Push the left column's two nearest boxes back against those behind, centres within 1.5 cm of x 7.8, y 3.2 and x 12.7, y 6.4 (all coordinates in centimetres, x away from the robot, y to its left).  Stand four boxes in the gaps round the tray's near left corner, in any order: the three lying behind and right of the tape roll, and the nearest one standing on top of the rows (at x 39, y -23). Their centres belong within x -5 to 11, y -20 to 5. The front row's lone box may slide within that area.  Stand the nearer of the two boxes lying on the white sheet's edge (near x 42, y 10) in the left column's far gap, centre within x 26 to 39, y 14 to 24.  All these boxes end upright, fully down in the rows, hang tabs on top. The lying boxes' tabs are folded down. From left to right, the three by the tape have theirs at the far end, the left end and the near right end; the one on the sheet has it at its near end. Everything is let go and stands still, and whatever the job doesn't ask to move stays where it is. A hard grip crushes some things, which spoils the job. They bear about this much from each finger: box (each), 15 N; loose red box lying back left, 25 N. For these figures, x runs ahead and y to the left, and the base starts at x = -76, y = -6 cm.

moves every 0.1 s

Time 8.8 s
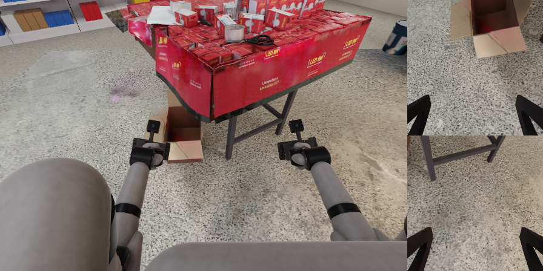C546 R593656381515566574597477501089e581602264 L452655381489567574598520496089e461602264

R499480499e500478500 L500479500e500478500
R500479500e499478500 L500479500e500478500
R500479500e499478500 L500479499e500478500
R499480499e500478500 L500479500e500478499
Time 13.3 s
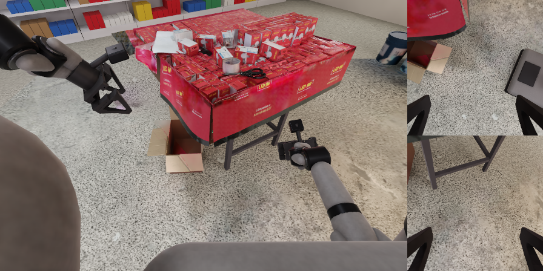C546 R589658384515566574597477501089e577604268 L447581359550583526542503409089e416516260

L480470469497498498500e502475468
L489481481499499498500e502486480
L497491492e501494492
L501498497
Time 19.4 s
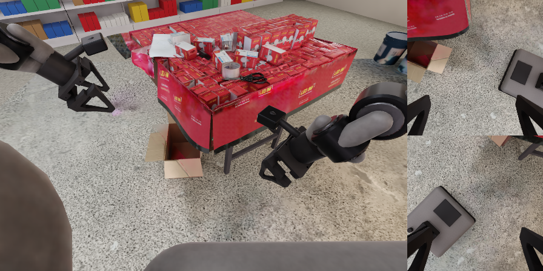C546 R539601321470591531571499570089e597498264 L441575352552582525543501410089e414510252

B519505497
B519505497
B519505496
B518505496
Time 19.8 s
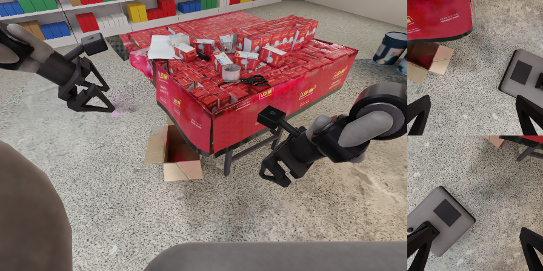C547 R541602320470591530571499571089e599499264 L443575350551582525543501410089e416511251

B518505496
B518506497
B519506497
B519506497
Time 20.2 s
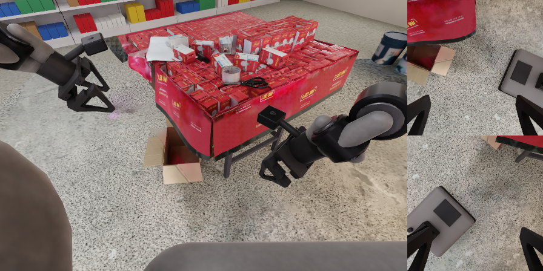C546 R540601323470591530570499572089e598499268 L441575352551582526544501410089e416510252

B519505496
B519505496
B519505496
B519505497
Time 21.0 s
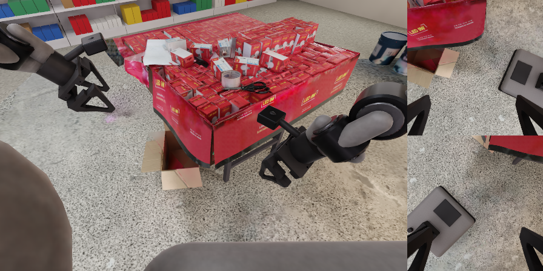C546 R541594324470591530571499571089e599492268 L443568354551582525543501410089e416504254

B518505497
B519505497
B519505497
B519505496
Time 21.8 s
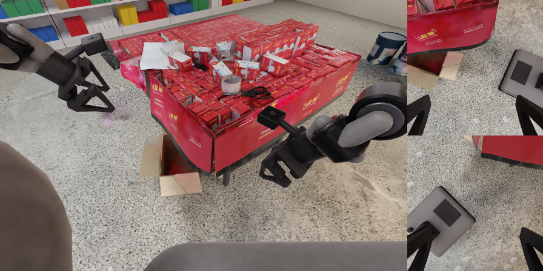C546 R539600322470591530571499571089e597497265 L441573352551582525543501410089e415509252

B518505497
B519505496
B519506496
B519506496
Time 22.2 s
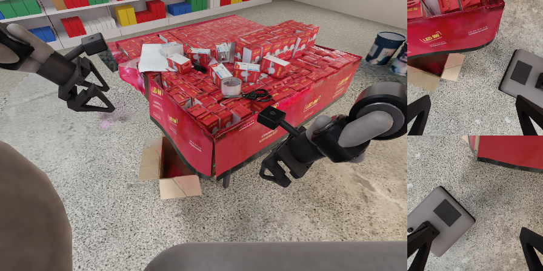C546 R540599321470591531571499571089e597496264 L442573351551582525543501410089e415508252

B519506497
B519505497
B518505497
B518505496
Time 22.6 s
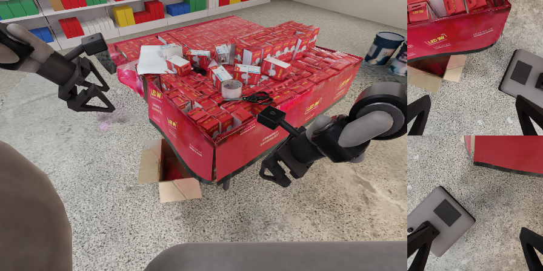C546 R541601321470591530570499571089e599498265 L443575351551582525543501410089e416510251

B518505496
B519505496
B519505497
B519505497
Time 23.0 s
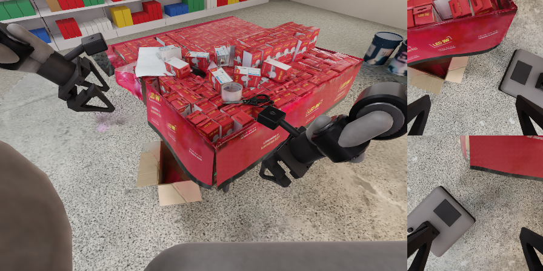C547 R543597321470591531571499571089e601494265 L446570352551582525543501410089e419506252

B519505497
B518505496
B518505496
B518505497
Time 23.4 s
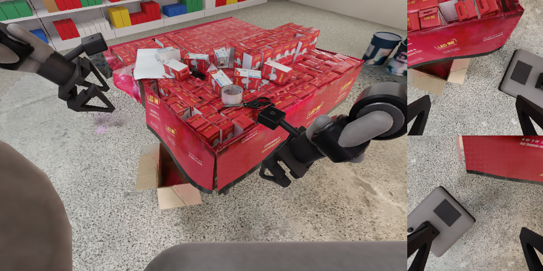C547 R543602321470591531571499571089e600500265 L445576352551582525543501410089e418512252

B519505497
B519505497
B519506496
B519506496
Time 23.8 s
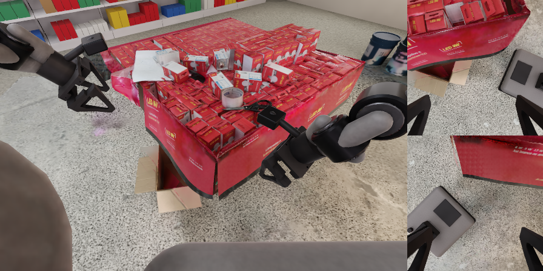C547 R540603320470591530570499571089e599500264 L442576350551582526543501410089e416512250

B518506496
B518505497
B518505497
B519505497
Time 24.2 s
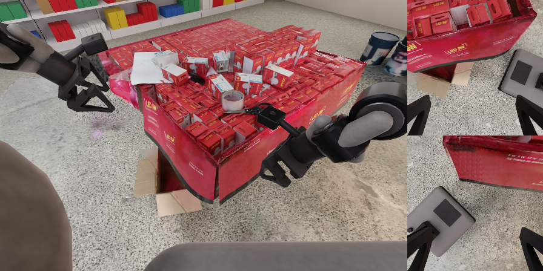C546 R538602325471591531571499570089e595500268 L441576356552582525542501409089e413512257

B519505496
B519505496
B519505496
B518505496
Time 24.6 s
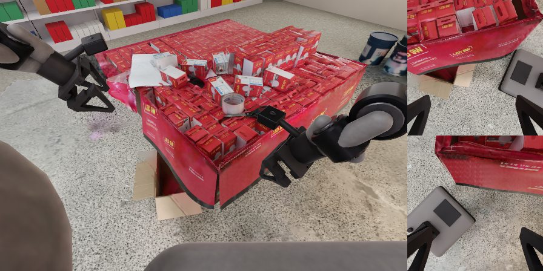C547 R540596323470591531571499570089e598494266 L442570353552582525543501410089e415506254

B518505496
B518505497
B519505497
B519505497
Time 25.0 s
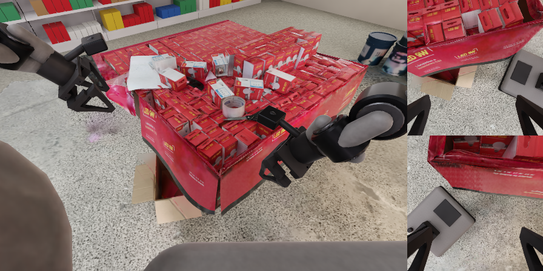C547 R540601322470591531571499570089e598498266 L442574353552582525542501409089e415510254

B519506497
B519506496
B518506496
B518505496
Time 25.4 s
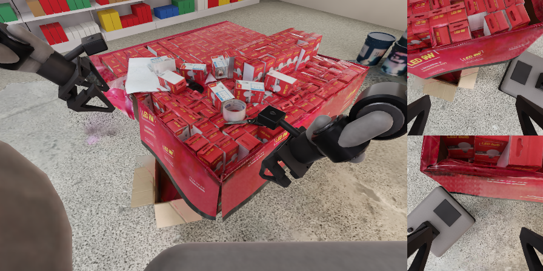C546 R539600321470591531571499570089e597498264 L441574352552582525543501409089e414509252

B518505496
B519505497
B519505497
B519505497
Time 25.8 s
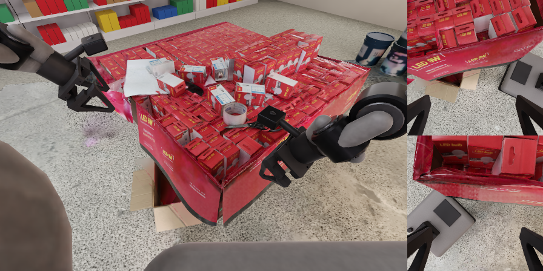C547 R539600321470591530571499571089e597497265 L441574351551582525543501410089e415509252

B519505497
B518505496
B518505496
B518505496
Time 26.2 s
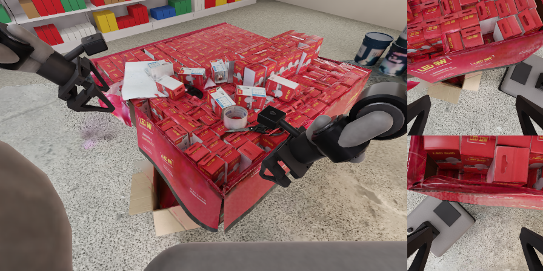C547 R539606319470591530570499571089e598504263 L442580349551582526543501410089e415516249

B518505496
B519505497
B519506497
B519506497
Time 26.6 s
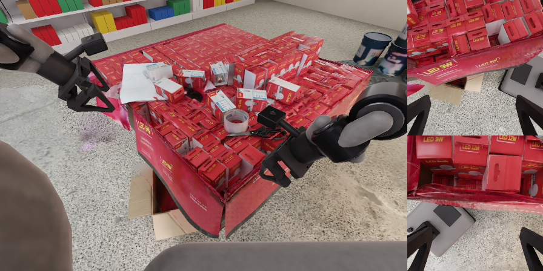C546 R541599319471591531571499570089e599497263 L444573351552582525542501409089e416508252

B519506496
B518505496
B518505496
B518505497
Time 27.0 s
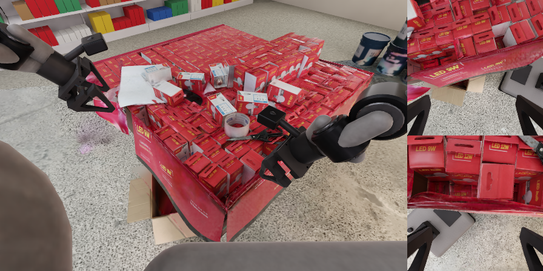C547 R540600320471591531571499570089e597497264 L442573352552582525542501409089e414509253

B518505497
B519505497
B519505497
B519505496
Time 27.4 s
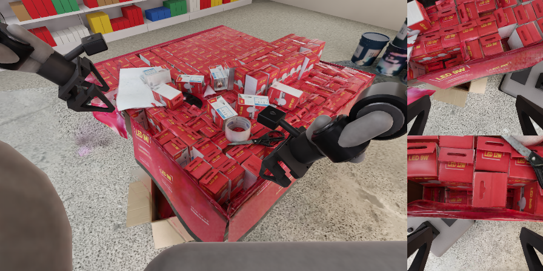C547 R540600325471591531571499570089e597498268 L442574356552582525542501409089e415509256

B519505496
B518506496
B518506496
B518506496
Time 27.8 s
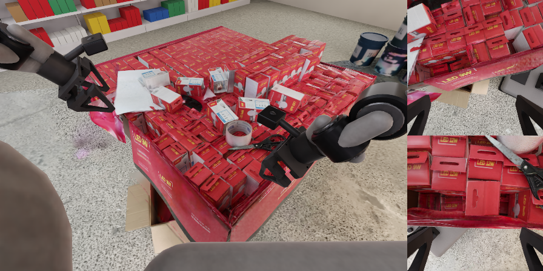C547 R542600320470591531571499571089e599498263 L444574351551582525543501410089e417509251

B514504498
B509503499
hold
hold
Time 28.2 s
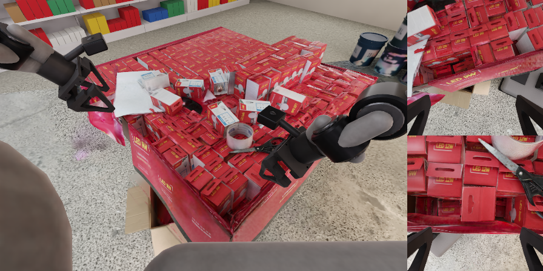C546 R540601320470591530571499571089e598498264 L442574350551582525543501410089e416510250

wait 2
R500501501498500498495
R500503501496500496495
R499506502493500493493
R498506505492501491493
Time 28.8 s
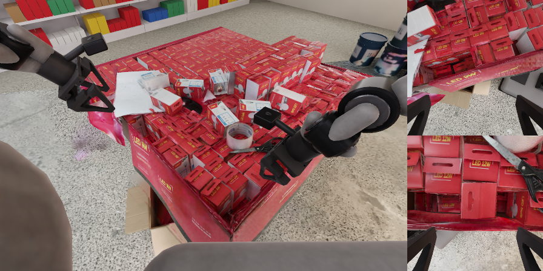C546 R540602320477594524572500570080e595498268 L442574350551582525543501410089e416510250

R497509504490501490493
R497510503490500490500
R497511504490500490500e466496527
R497512503490500490500e462495526
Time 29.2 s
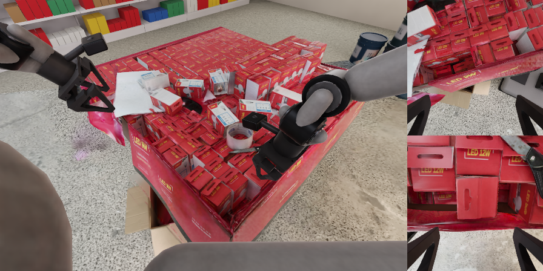C546 R540608321491599511574500568075e586499279 L442574350551582525543501410089e416510250

R497517501494499493500
R496521500498499498500
R500516498
R501514500e491503508
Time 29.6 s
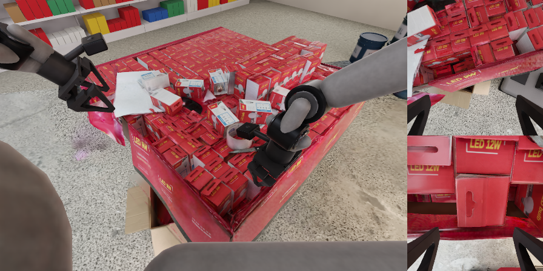C546 R539615320494600506573500568075e580501285 L442574350551582525543501410089e416510250

R499513504e489503508
R497513503
R496507501
R498507499
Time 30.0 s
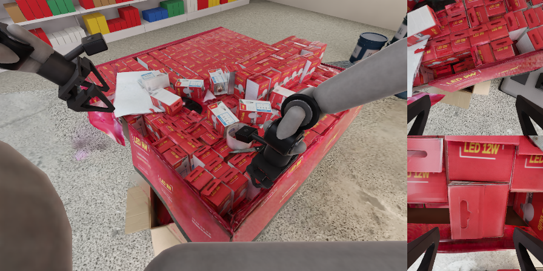C546 R539618321495600507573499568075e578503287 L442574350551582525543501410089e416510250

R499507501
R499508501
R499508502
R500505502
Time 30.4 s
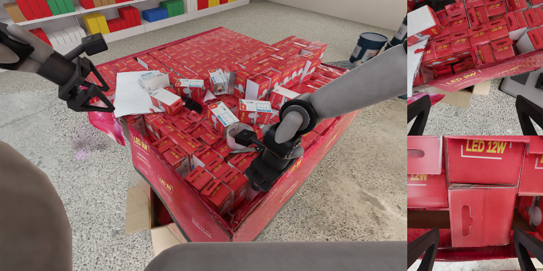C546 R539621321494600506573500568075e578505289 L442574350551582525543501410089e416510250

R500505502
R500506503
R500505502
R500502502500499499495
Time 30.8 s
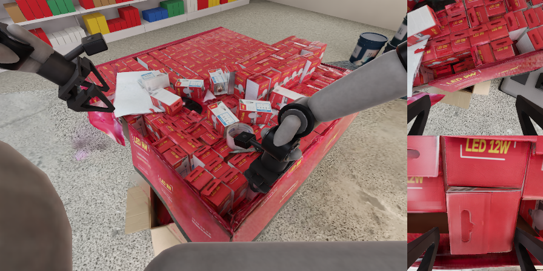C546 R539623321494600506573500568074e577506290 L442574350551582525543501410089e416510250

R501500502500499499495
R500500502501499500493
R500499501500500500493
R500499500500500500493
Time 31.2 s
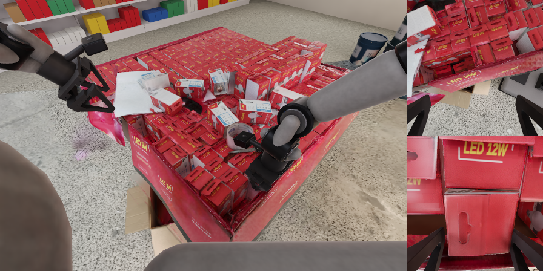C546 R539623322494600507573499568063e577506290 L442574350551582525543501410089e416510250

R500500500500500500493
R500499501500500500493
hold
hold
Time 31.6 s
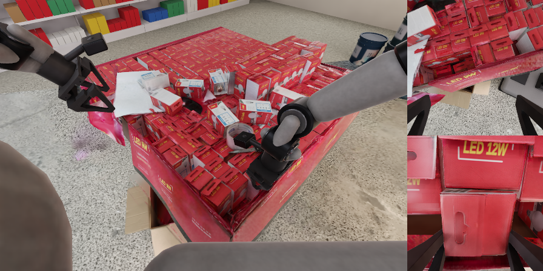C546 R539623322494600507573499568057e577506290 L442574350551582525543501410089e416510250

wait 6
R503498499
R505497498
R506496497
R506497497
R505498498
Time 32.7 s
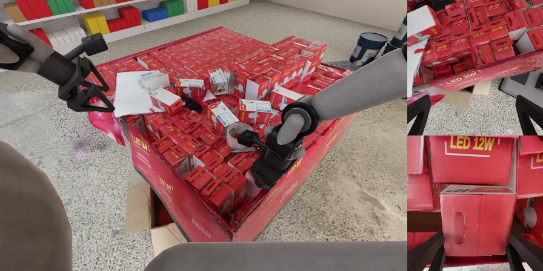C546 R541623322495600508574499568057e578506289 L442574350551582525543501410089e416510250

R505499499
R507499500
R506499499
R507498501
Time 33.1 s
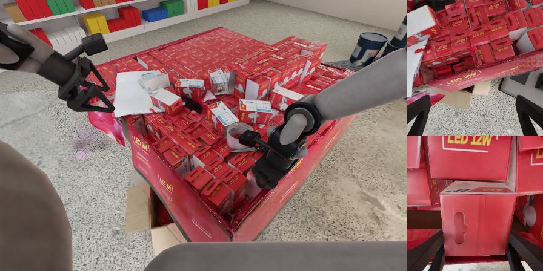C546 R542623322494600507573500568057e579505288 L442574350551582525543501410089e416510250

R508498503
R509499505
R508499505
R508499504
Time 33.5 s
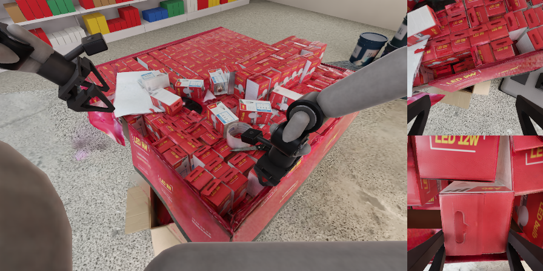C546 R543623324494600507573500568057e579505288 L442574350551582525543501410089e416510250

R509499504
R510499505
R509499504
R509500505
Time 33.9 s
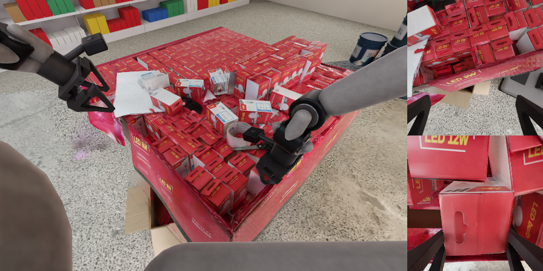C546 R545623325493600506573501569057e580505288 L442574350551582525543501410089e416510250

R511502506e508505500
R512503507e509506500
R509501507
R508499505
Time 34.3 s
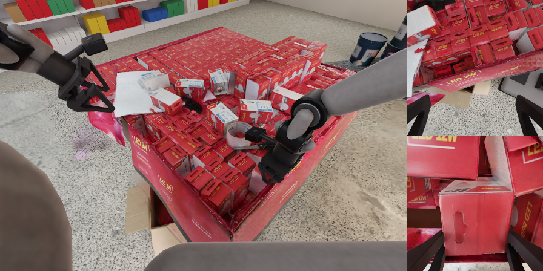C546 R546623326493600505573501569057e581507288 L442574350551582525543501410089e416510250

R500500500500500500500
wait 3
R501497499
R501494498
R501492496
R501493497
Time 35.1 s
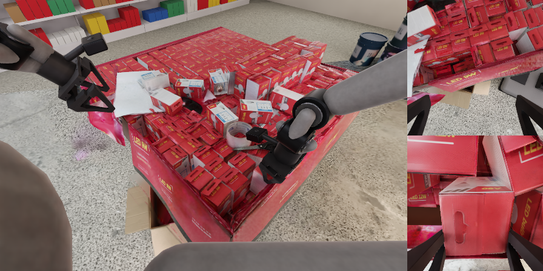C546 R547623325493600505573502568057e582506287 L442574350551582525543501410089e416510250

R500492498
R501491498501500501500
R500490498
R500492498
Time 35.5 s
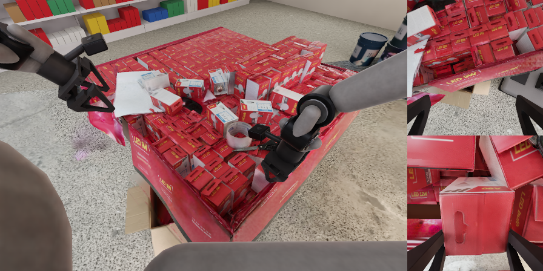C546 R548620325493600506573501568057e583504285 L442574350551582525543501410089e416510250

R499492497
R500491497501499501500
R500490496e508496492
R499493497e508498494
